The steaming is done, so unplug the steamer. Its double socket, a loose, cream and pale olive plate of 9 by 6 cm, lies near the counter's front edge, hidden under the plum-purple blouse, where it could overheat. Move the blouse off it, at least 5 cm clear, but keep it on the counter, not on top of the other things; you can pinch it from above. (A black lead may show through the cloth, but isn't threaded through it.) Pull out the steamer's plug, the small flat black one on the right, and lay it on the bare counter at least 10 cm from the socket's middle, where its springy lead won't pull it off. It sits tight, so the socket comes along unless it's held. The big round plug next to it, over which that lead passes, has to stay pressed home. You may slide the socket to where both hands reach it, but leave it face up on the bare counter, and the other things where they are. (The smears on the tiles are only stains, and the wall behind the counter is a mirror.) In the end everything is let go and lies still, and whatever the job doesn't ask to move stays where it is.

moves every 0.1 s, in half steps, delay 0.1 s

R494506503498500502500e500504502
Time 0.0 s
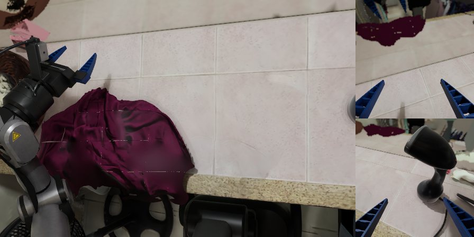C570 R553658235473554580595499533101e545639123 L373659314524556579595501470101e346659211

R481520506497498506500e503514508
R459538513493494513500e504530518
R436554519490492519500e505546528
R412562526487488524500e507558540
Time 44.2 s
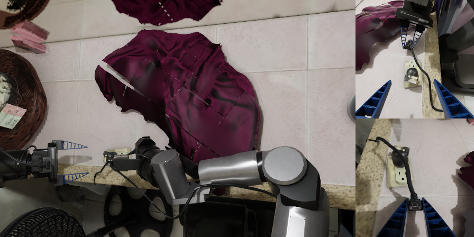C570 R393711246430568524508475596024e505654232 L357691238579561506508500400076e324609185

R557504508518508496490e546520479
R537502504510506497490e528512485
R514500498e513506492
R504502500
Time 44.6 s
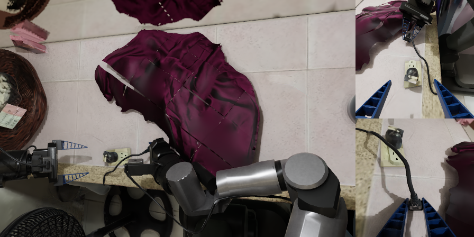C570 R402712248433566534512464593024e513657229 L357691238579561506508500400076e324609185

R502500502
hold
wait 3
R500500500500500500522
R500500500500500500522
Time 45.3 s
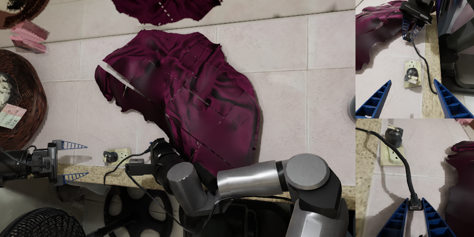C570 R403712248433566534512464593025e514657229 L357691238579561506508500400076e324609185

R500500500500500500518
hold
hold
hold
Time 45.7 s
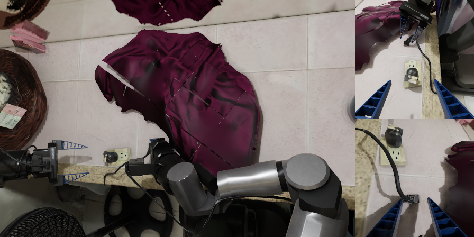C570 R403712248433566534512464593045e514657229 L357691238579561506508500400076e324609185

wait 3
R506490497
R511480495
R519460492
R525444489
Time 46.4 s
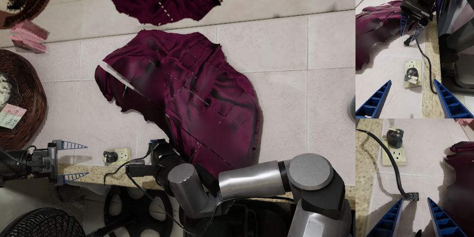C570 R405709247434567534512465593045e516656229 L357691238579561506508500400076e324609185

R520424496
R512412503
R507422507
R505440507
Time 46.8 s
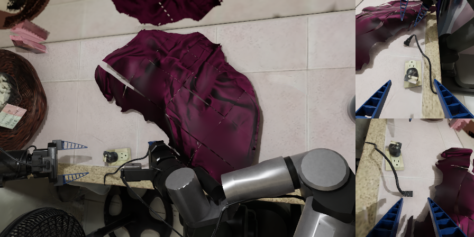C570 R409695246434567534512465593045e519649232 L357691238579561506508500400076e324609185

R502470504
R498488504
hold
hold
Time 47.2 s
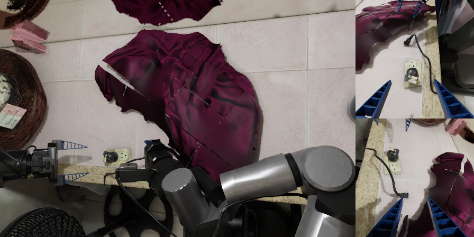C570 R409689246433566534512464593045e519645234 L357691238579561506508500400076e324609185

hold
hold
hold
hold
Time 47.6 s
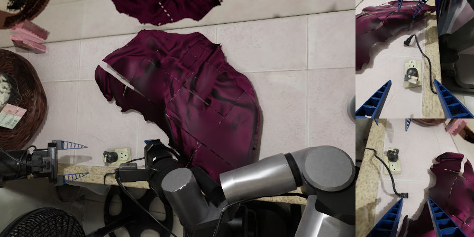C570 R409689247433566534512464593045e519645234 L357691238579561506508500400076e324609185

hold
hold
hold
hold
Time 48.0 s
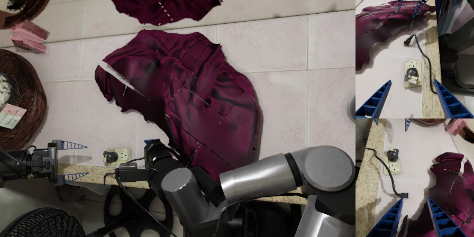C570 R409689247433566534512464593045e519645234 L357691238579561506508500400076e324609185

hold
hold
hold
hold
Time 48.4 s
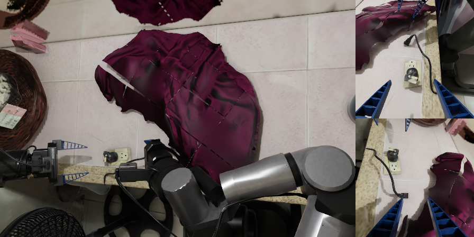C570 R409689247433566534512464593045e519645234 L357691238579561506508500400076e324609185

hold
hold
hold
hold
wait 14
done
